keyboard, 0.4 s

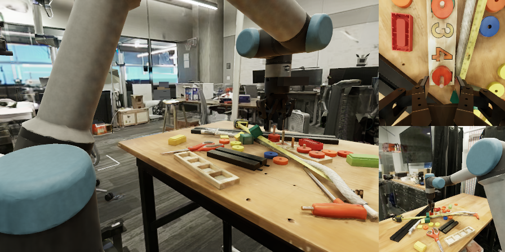R 276 153 696, -1 100 0, -94 -1 -34, 43. Camera 218, 0 21 98, 100 2 0

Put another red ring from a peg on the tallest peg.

> d2 r11 s4 z9
